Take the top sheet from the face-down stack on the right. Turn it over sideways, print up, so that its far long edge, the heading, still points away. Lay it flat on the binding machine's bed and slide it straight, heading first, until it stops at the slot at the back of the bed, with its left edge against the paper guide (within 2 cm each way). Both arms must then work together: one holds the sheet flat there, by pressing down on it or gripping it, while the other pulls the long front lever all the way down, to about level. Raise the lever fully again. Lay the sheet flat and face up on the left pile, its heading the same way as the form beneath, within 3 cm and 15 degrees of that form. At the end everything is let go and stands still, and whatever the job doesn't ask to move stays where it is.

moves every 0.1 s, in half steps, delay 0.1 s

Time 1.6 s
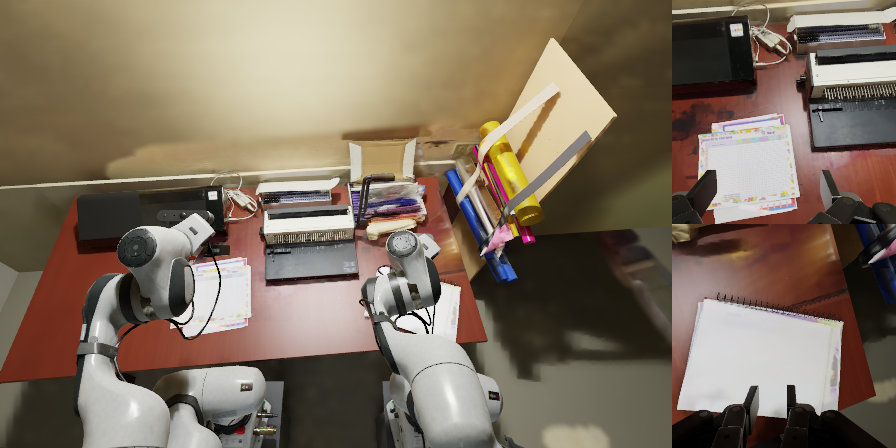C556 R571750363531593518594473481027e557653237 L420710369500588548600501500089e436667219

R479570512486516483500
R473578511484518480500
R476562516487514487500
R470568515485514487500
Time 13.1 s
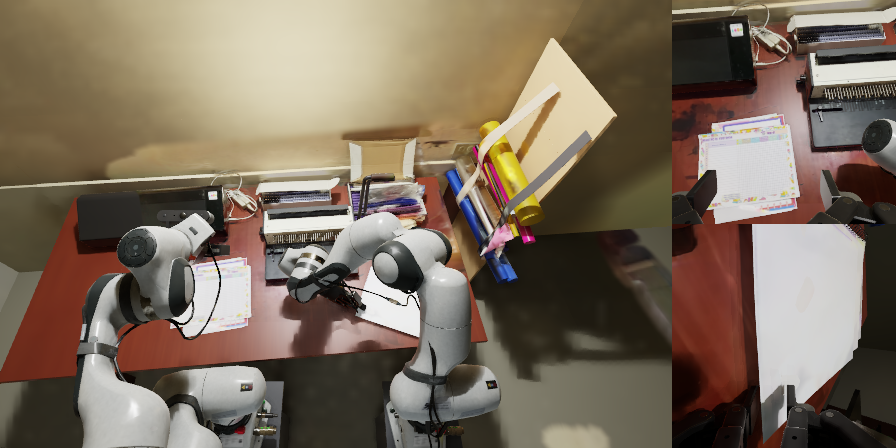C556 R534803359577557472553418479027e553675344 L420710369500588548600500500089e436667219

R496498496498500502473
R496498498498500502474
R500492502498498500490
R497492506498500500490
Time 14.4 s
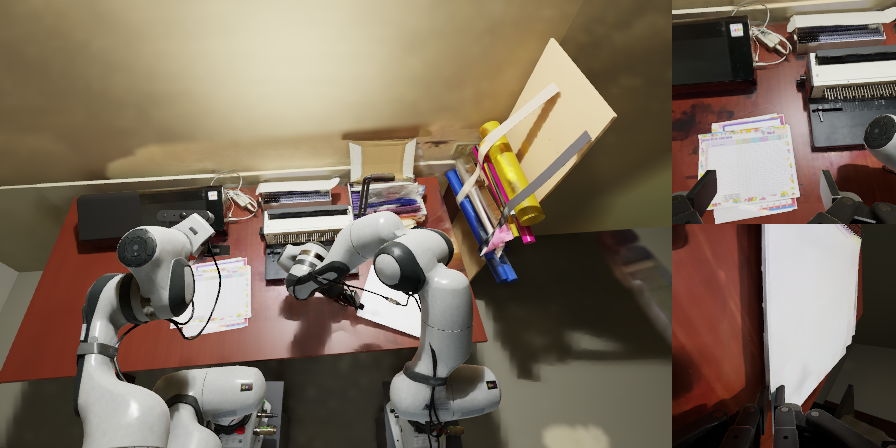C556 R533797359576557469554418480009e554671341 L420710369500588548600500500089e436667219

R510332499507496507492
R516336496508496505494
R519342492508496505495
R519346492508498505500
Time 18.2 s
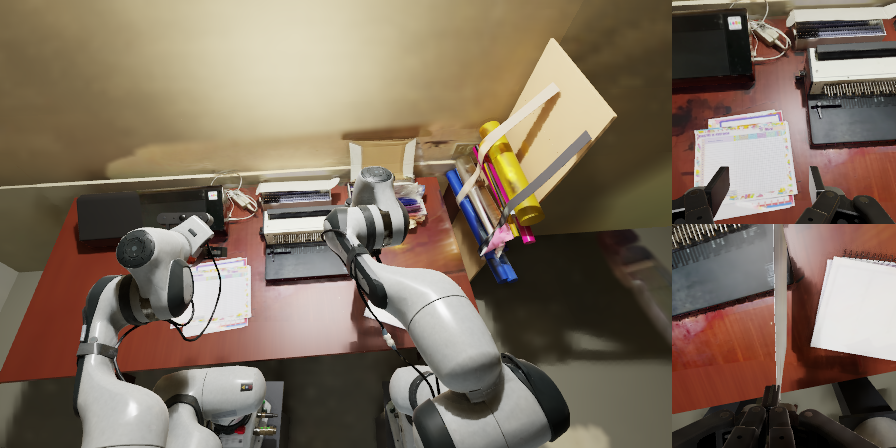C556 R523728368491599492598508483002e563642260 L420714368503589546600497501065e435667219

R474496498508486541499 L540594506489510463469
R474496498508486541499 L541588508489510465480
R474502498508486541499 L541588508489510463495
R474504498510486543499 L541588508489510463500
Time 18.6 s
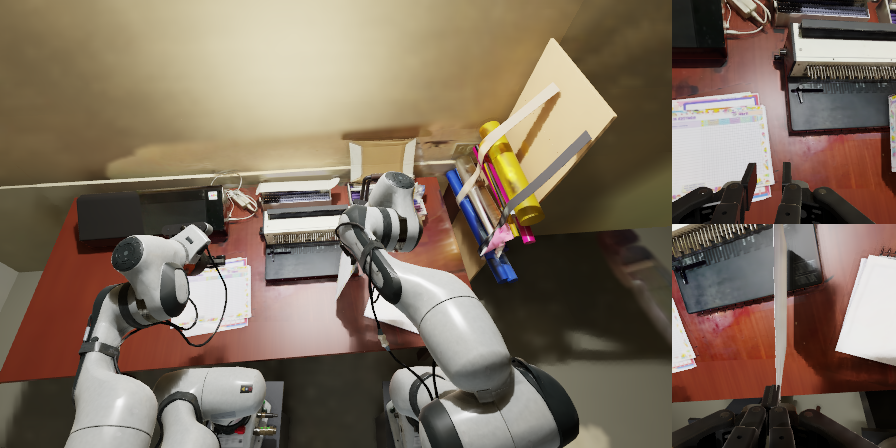C556 R522731369474596493596525487002e565642259 L423728367519590539598480499026e430663222

R474506498510486541499 L537584508489510465500
R474510498508486541499 L537586508489508465500
R472514497508486541499 L537588508489508463500
R470516501506486541499 L535586509489508465500
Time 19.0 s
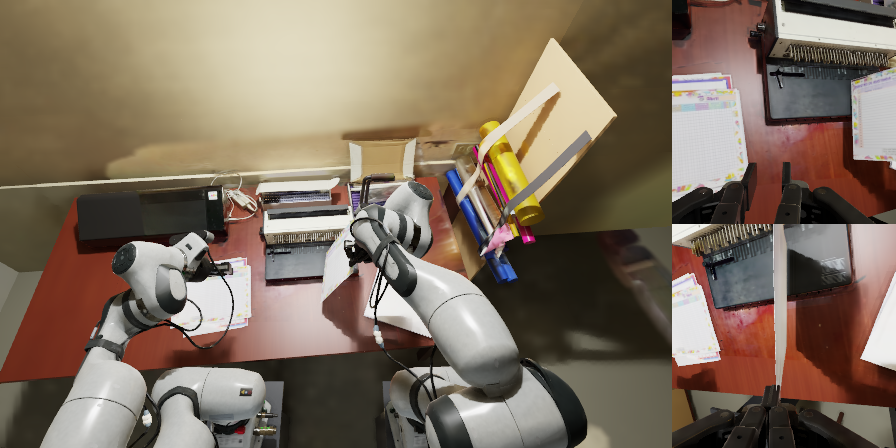C556 R520735369457590494590542491002e568642259 L427741366535588533593464497026e423658229

R469524505506486543499 L535588509489508465500
R469532509504486543499 L533590509489508465500
R469536511504488541499 L531588509489506467500
R468544515504488541499 L529590509487506469500
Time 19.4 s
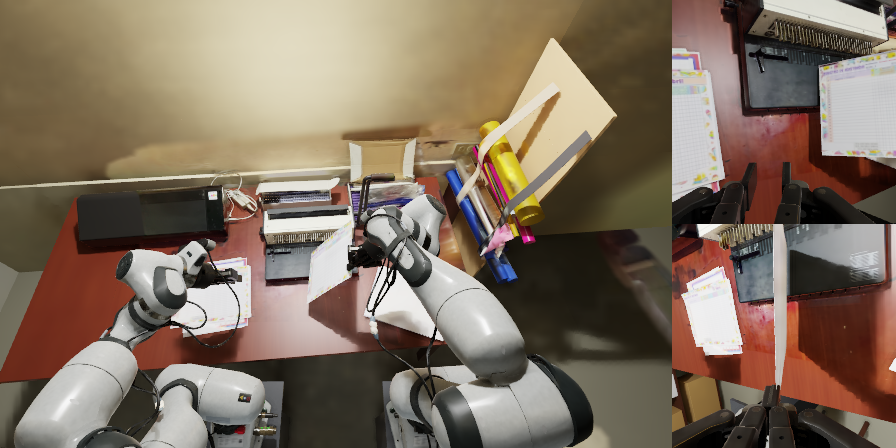C556 R518740369442581494581558495002e570641262 L432755366552581526585447496026e414653240

R468550517504488543499 L527592509487506469500
R468550519504488541499 L523586512489506471500
R472558521502488540499 L519590514487508471500
R472562523502488540499 L517594514487508473500
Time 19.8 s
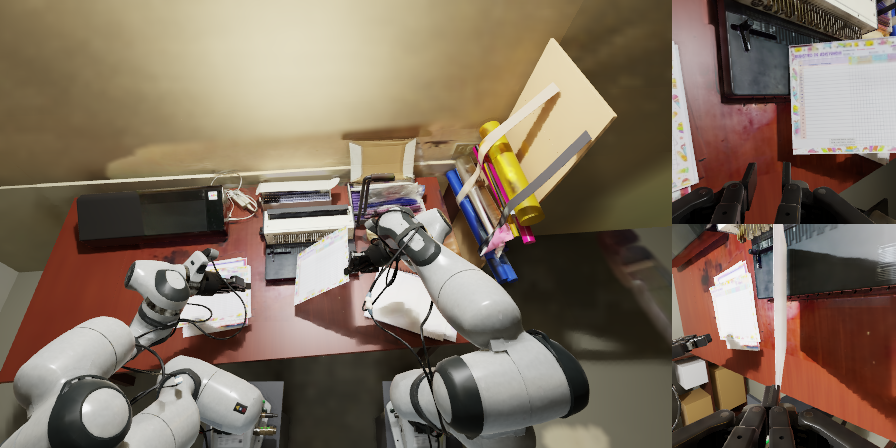C556 R516748369429569492570572498002e572640272 L437768365567571520573432498026e405649257

R470558523502488540499 L515590511486508475500
R480564524503488534499 L513592511486510477500e488498694
R487568527503490528499 L511590511486510477500e431542652
R493566529502492524499 L515584513489508473500e387576610
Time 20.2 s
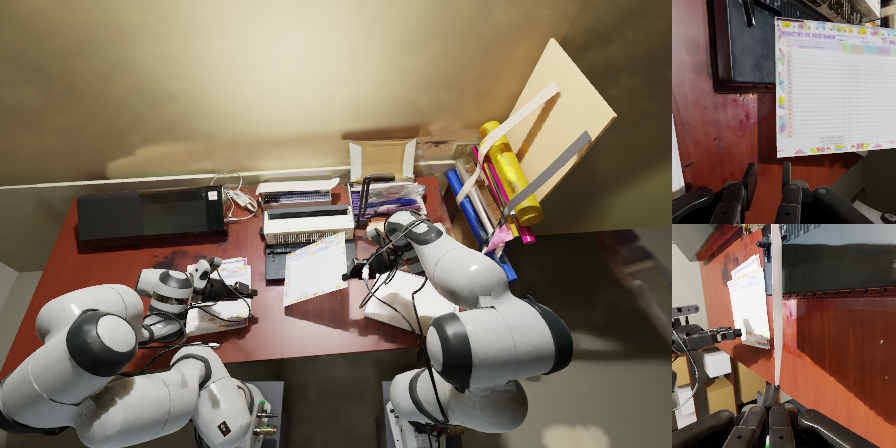C556 R515759369419558489558582500002e572640288 L440781364577562513562422501026e399647281

R499570530502494518499 L529576515491506469500e362598577
R507576529503494514499 L543572508491504465500e350616558
R511586527503496508499 L556566507493504463500
R507600527504498504498 L563548514497500472500
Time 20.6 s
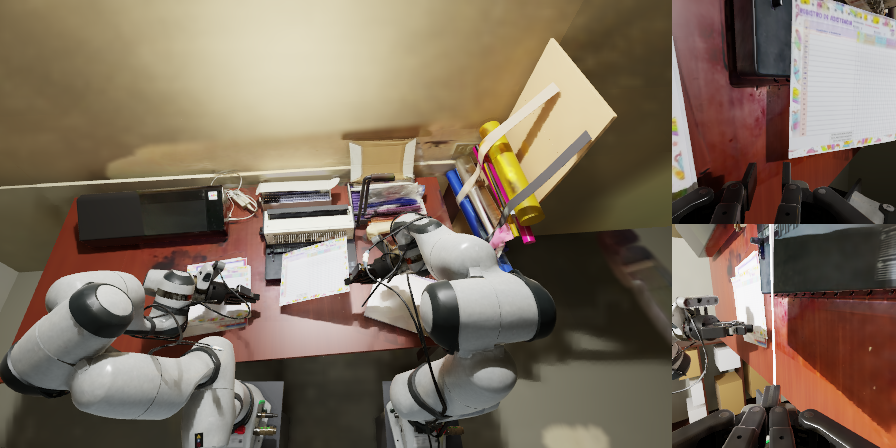C556 R518769370415551487552586501002e572642302 L441792364583556506556417503026e390654294

R504606524 L565532518498500480500
R498606526 L560520520499500490500
R494586526 L545512514
R491576527 L537512510
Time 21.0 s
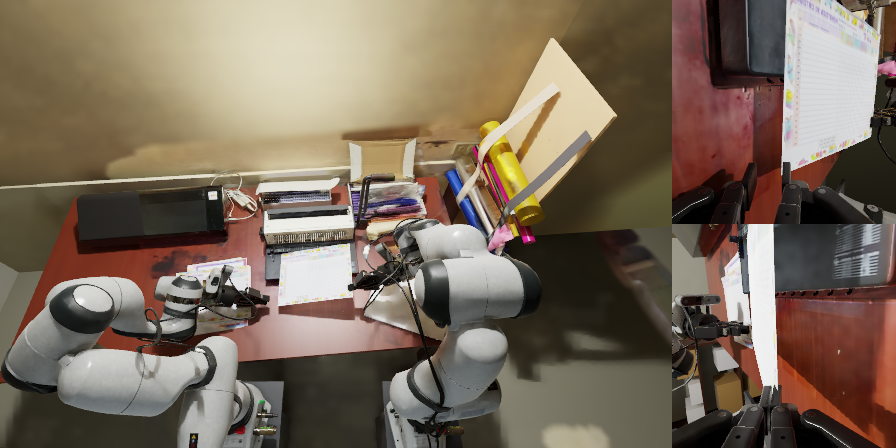C556 R521781369414550487550587500005e572647313 L449797365588547507547412504026e378664298

R491566527 L535508507
R491560527 L535508507
R491554527 L537506508e477526506
R491548527 L536506505e476528504
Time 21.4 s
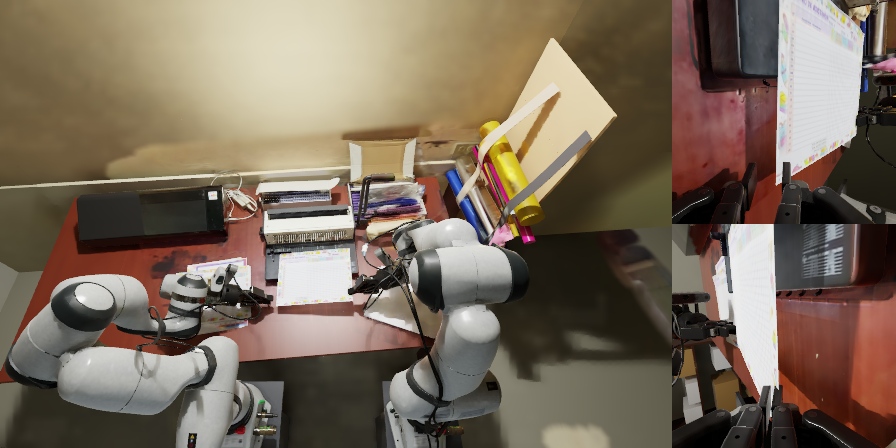C556 R521789369414549486550587500006e571651321 L452797366588548505548412503026e378666300

R491544527 L534506505
R490540525 L532506505
R490538525 L530506505
R490538525 L530504505
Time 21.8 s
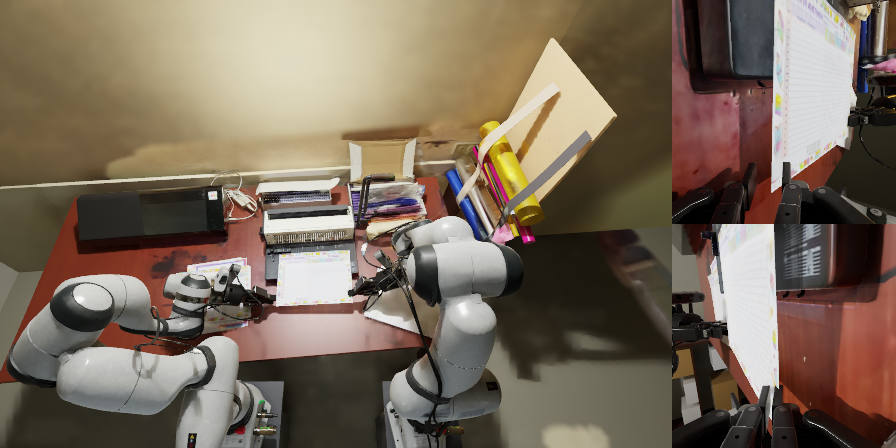C556 R521793370414549486550587500007e571653325 L454798366588548506548412503026e377667300

R490536525 L528504503
R490532525 L526504502
R490526525 L522504502
R490522525 L520504504
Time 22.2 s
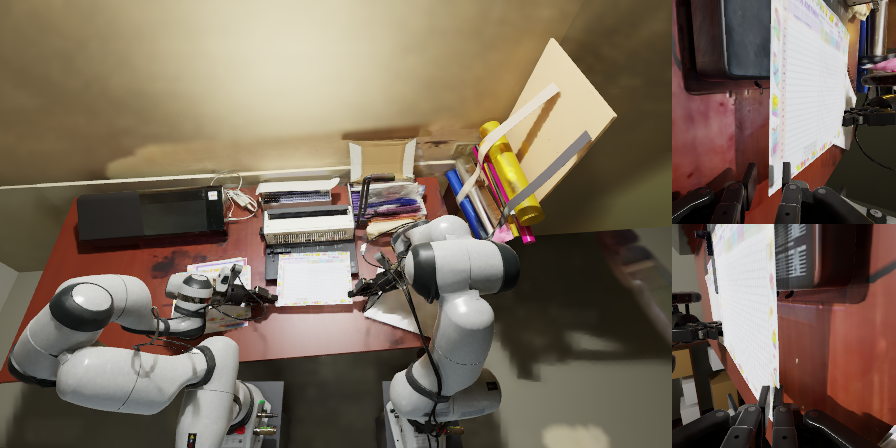C556 R521796370414549486550587500007e571655327 L456798366588548505548412503026e376668300

R490518525 L520502504
R490516525 L520502504
R490514523 L518502502
R490512521 L512502501
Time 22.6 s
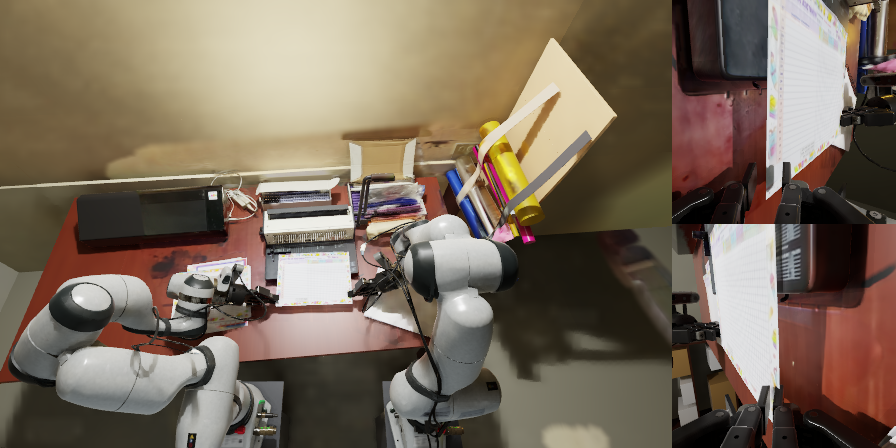C556 R521797370414550486550587501008e571656328 L457798367588548506548412504026e375668301

R490510519 L506502501
R490508517
R491504515
R493504515 L494500497
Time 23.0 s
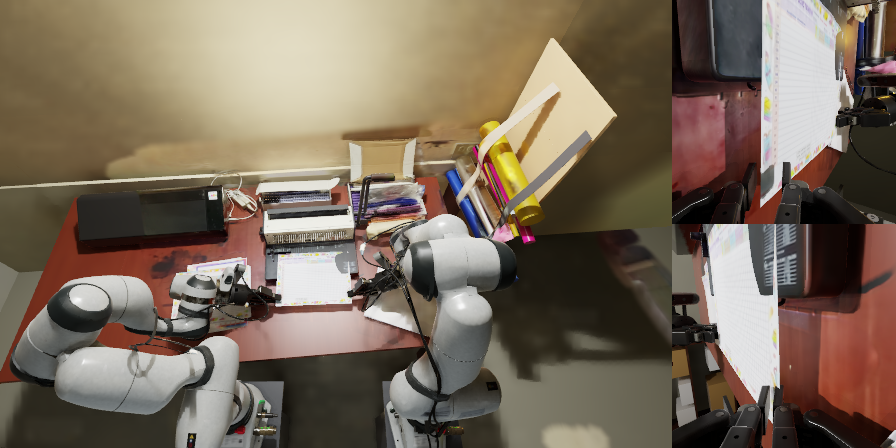C556 R521798371414550486550586502008e571656329 L459799367588547506546412505026e374670301

R493502513 L494500497
R493500509 L494500497
R495500506 L494500497
R496500504 L494500499
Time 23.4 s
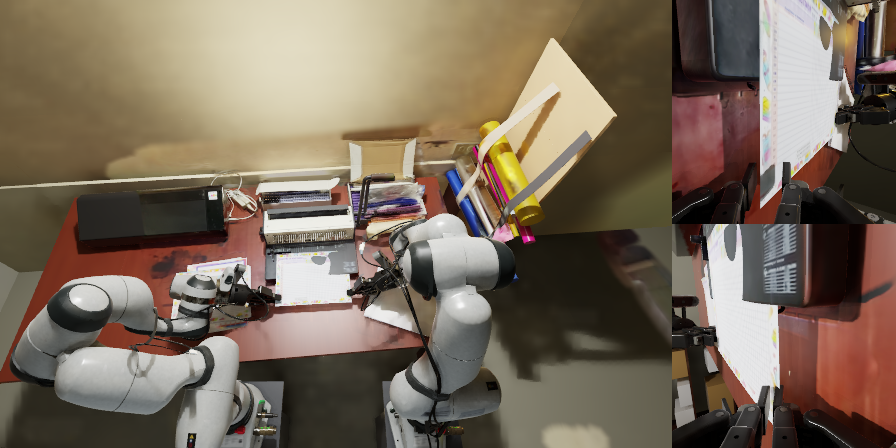C556 R521798372415550487550586502008e570657330 L459799367588547506547412504026e374670301

R496500504 L494500499
R496498504 L494500499
R496498504 L494500499
R496498504 L496500500
R496498504 L496500500
R498498502
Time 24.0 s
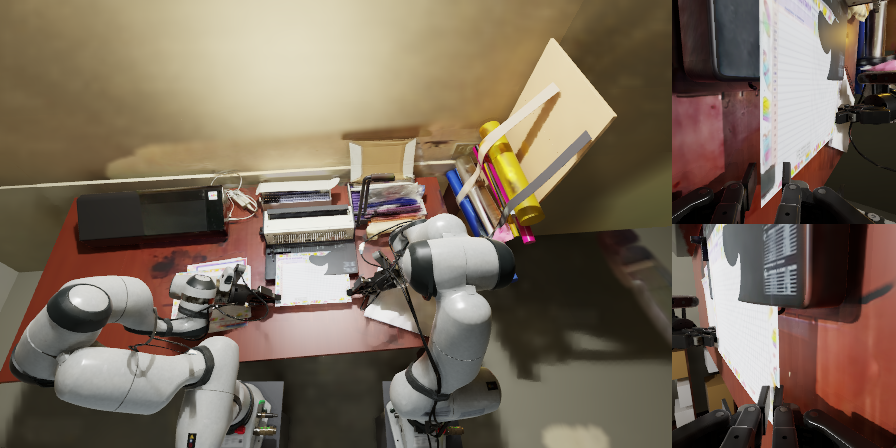C556 R520798372414550487550586502008e570657330 L458799367588547506547412504026e374670301

hold
hold
hold
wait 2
R504500498
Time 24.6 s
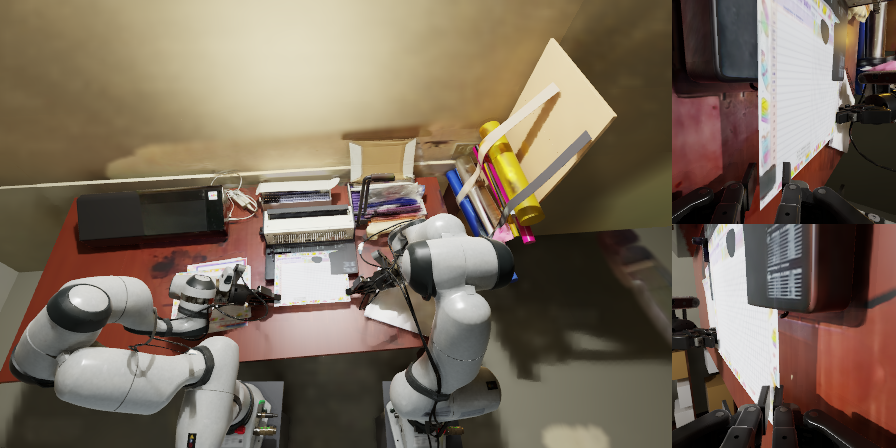C556 R520798373414550487550586502008e570657330 L458799367588547506547412504026e374670301

R504500498
R504500498
R504500498
R504500498
R504500496 L502498498500500498473
R504500496 L502498498500500498473
R504500496 L502498498500500500475
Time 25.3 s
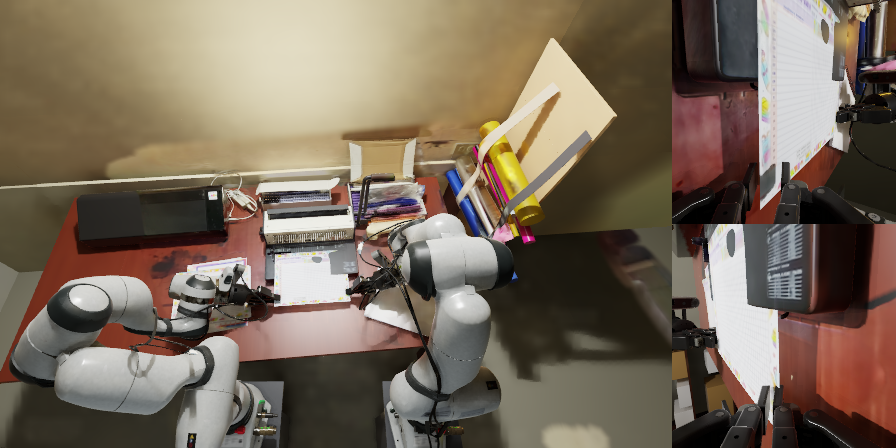C556 R520798373414550487550586503008e570657330 L458799367588547506547412504017e374670301

R504500496 L502498500500500500490
R504500496 L502498500500500500490
R504502496 L502498500500500500490
R504502496
R502502496
R502502496
R502502496
R500502516 L498500518
R499502534 L497500536
R497502534 L497500536
R496502546 L495502548
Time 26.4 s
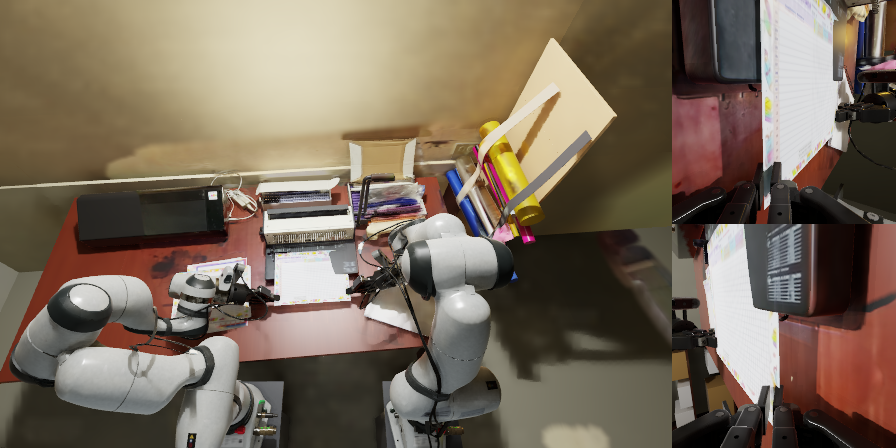C556 R520798374414550488550587503008e570657330 L458798368588547505547412504010e374670301

R495502550498498500493 L495504550
R493502550 L493506550
R494502540 L494508540
R495502536 L495510534
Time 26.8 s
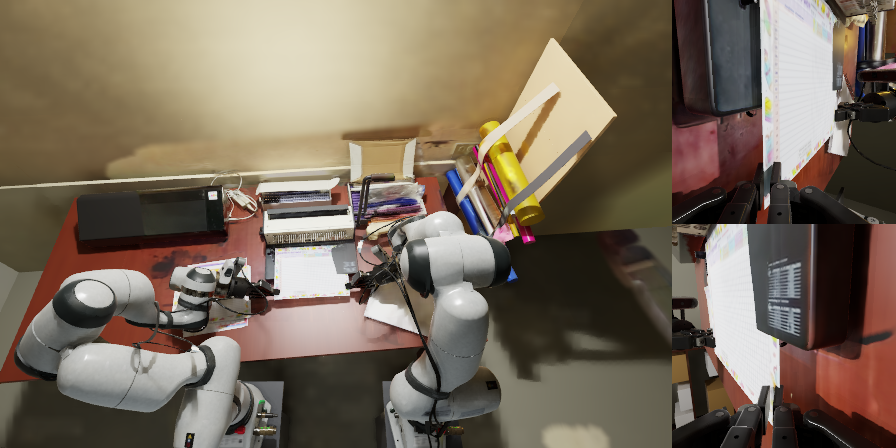C556 R519798379414550488550587503008e570659332 L457797373588548505548412504009e375670304

R495500532 L497512530
R495500534 L497512530
R495500534 L497514532
R495502536 L497514532e477534512
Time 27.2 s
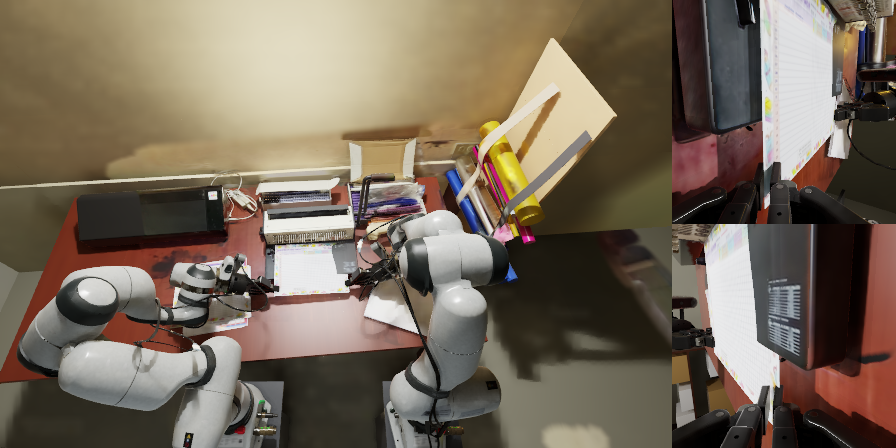C556 R519798382414549488549587503008e569660333 L457797376587548505548412503009e376670305

R495502536 L497514532498496496491e477536512
R495502530 L498514526498496496491
R496502524 L498514522498496496491
R496502520 L498516516
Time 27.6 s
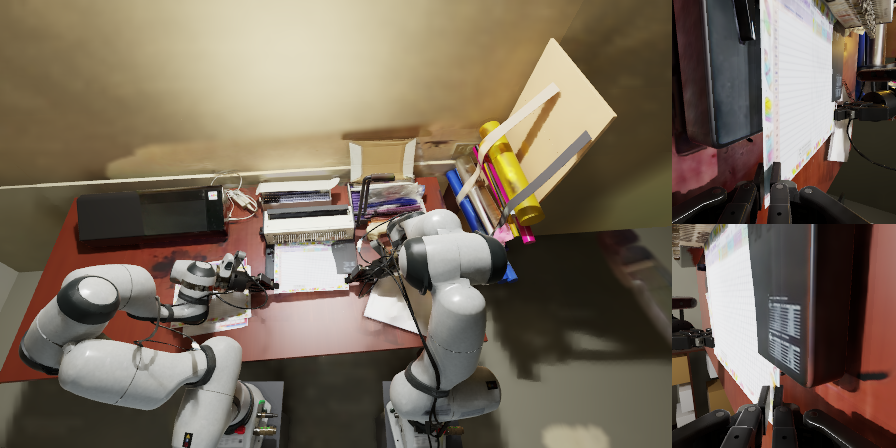C556 R519798385414549488549587503007e569661334 L457797378587548505548412504009e375671306

R496502516 L498516516
R496502516 L498516516
R496502516 L498516516
R496502516 L498514516
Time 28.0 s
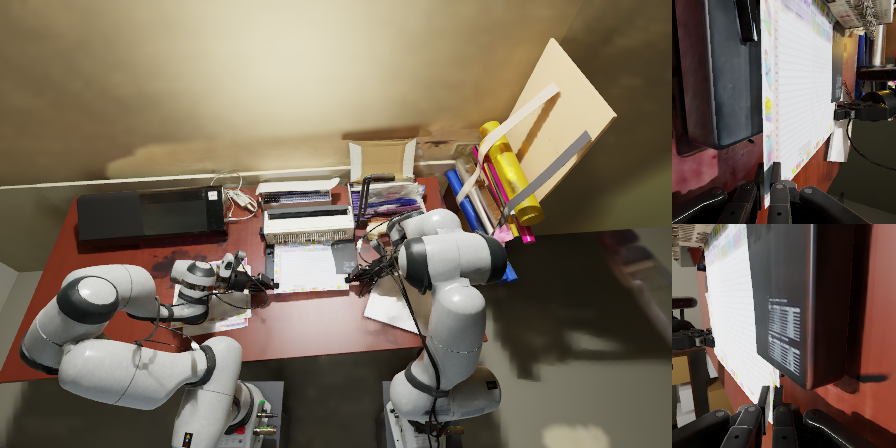C556 R519798385414549487549587503007e569661335 L457797379588548505548412504009e375672306

R496502516 L498510516
R496502516 L498508516
R496500516 L498506516
R496500516 L498504516
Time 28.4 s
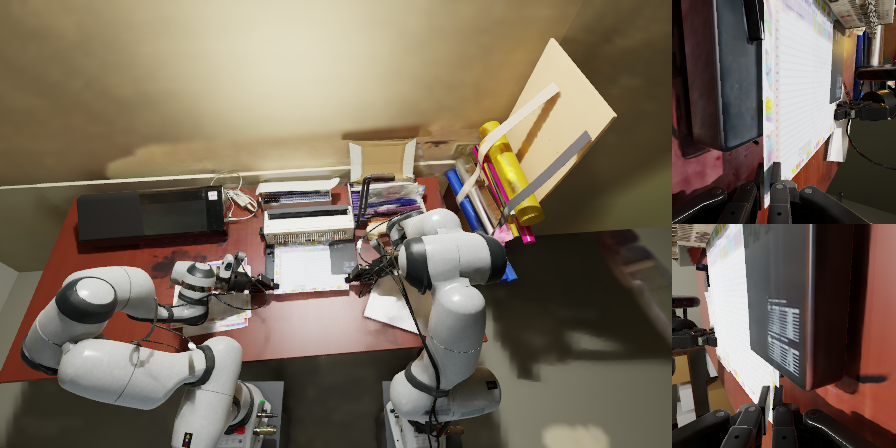C556 R519798385414549487550587502007e569661335 L457798379588546505546411504009e373674306

R496500516 L498502516
R496500516 L498502516
R496500516500498500520 L498502516
R496500516500498500520 L498502516
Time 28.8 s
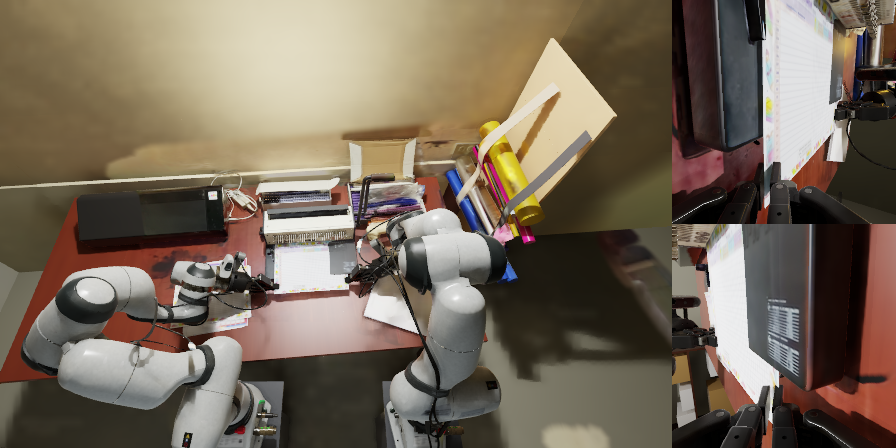C556 R519798385414549487550587502007e569661335 L457798379588546505546411504009e373674307

R496500516500498500520 L498502516
R495498510500498500508 L498502516
R494496501 L498502516
R494494495 L498502516
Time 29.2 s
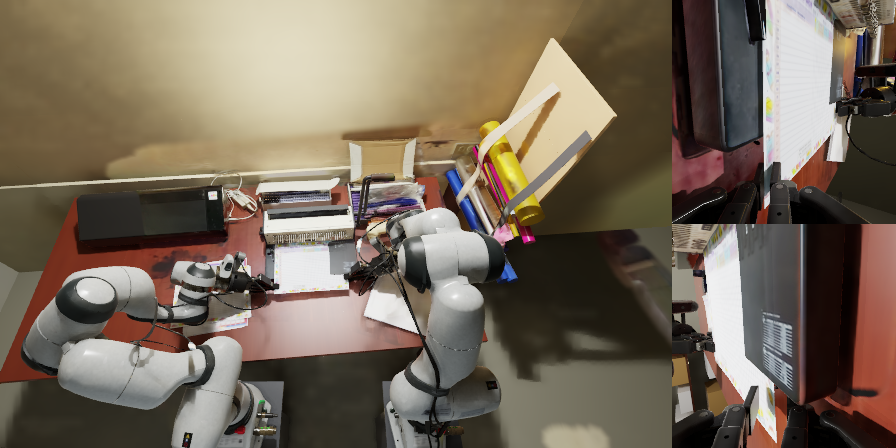C556 R519799388414550487550586502027e569662336 L457798379588546505546411505009e373674307

R495492493 L498502516
R495492493 L498502516
R496492496 L498502516
R500492498 L498502516
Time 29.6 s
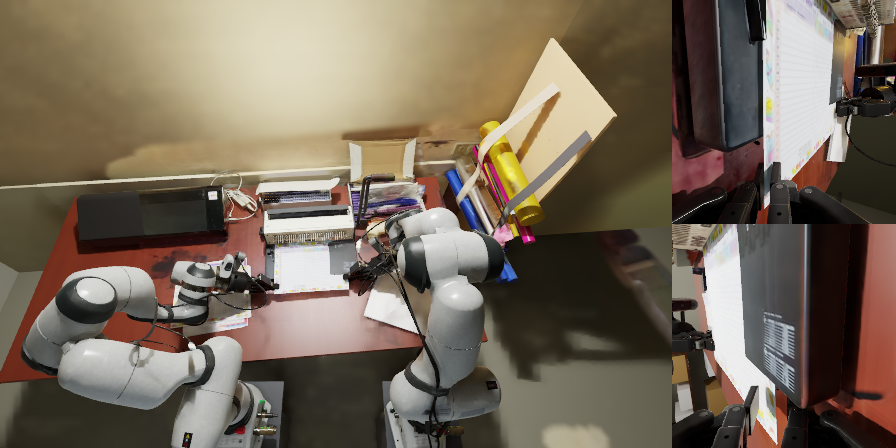C556 R518799387415550486550586503027e569662336 L457798379588546505546411505009e373674307

R502492498 L498502516
R529482489 L499502514
R556472479 L498502516
R554470479 L498502516
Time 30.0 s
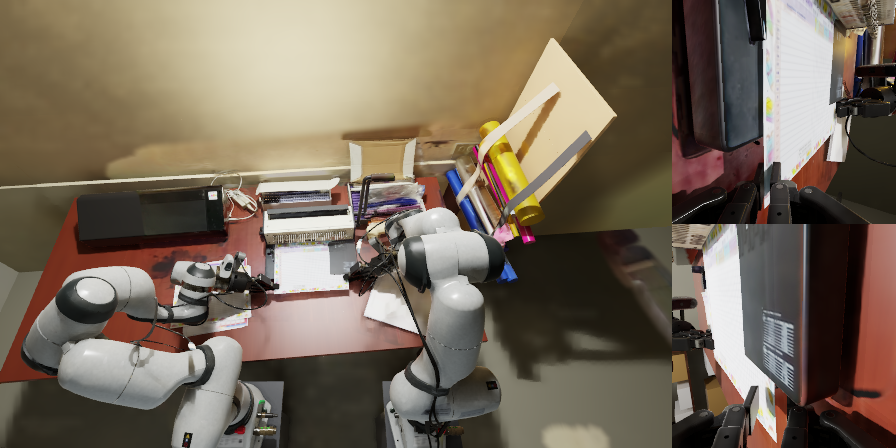C556 R520800387415550485551586503027e570662336 L457798379588546505546411505009e373674307

R566442482494508499500 L498502516
R572418485488514499500 L498502516
R577390495478522496500 L498502516
R578368505474528494500 L498502516
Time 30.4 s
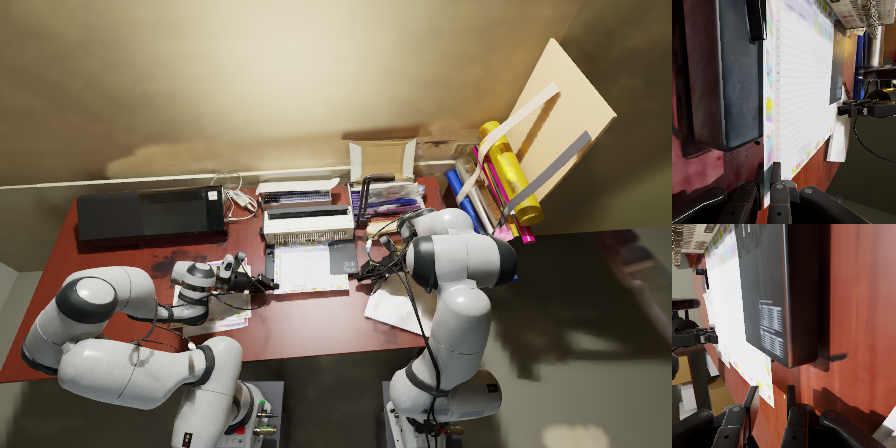C556 R530794386415551486551586497027e574659332 L457798379588546505546411505009e373674307

R570364525471534493531 L498502516
R561370538467536493531 L499502514
R549384553465536493531 L498502516
R542398566463536492517 L499502514
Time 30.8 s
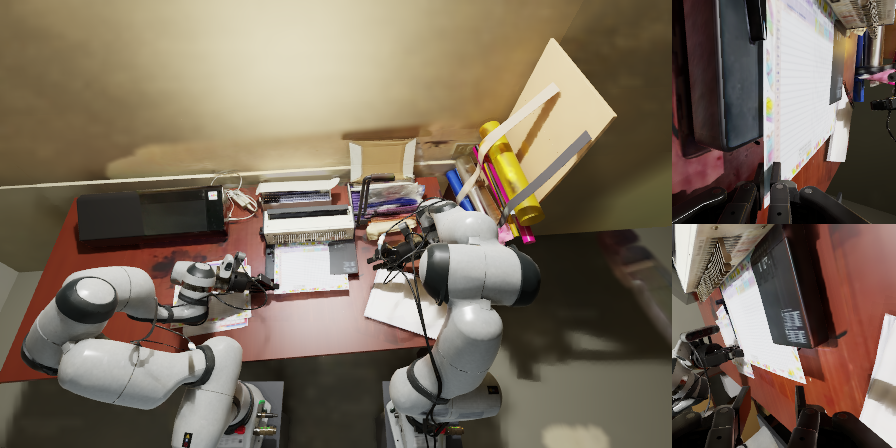C556 R541776392416553492553581474048e577651321 L457798379588546505546411505009e373674307

R539406580463534492500 L499502514
R538410588463534492500 L498502516
R539412592463534492500 L499502514
R541412592463534492500 L498502516
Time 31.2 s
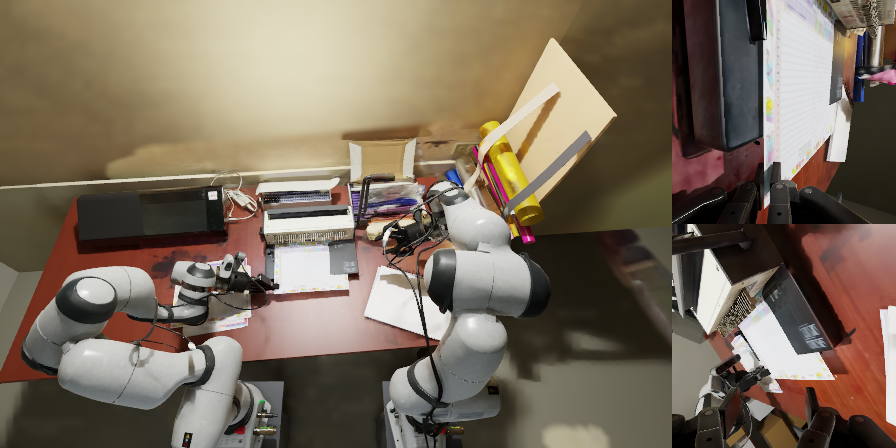C556 R548762404418556497550570449059e578648316 L457799379588546505546411505009e373674307

R543410593463534492500 L499502514
R543410593463534492500 L499502514
R543412595463534492500 L499502514
R543416597463534492500 L498502516
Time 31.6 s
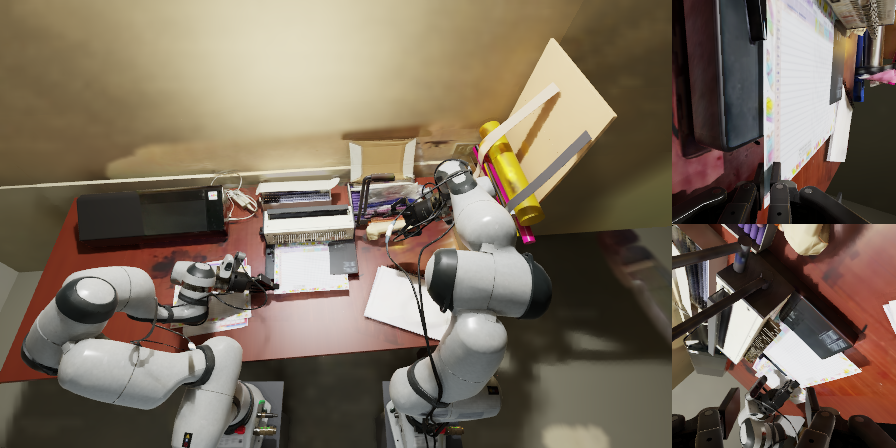C556 R554748417421561502541556428059e578648316 L457799379588546505546411505009e373674307

R543422599460532494500 L499502514
R544428603460532494500 L499502514
R544434605459532492500 L499502514
R544436607459532492500 L499502514
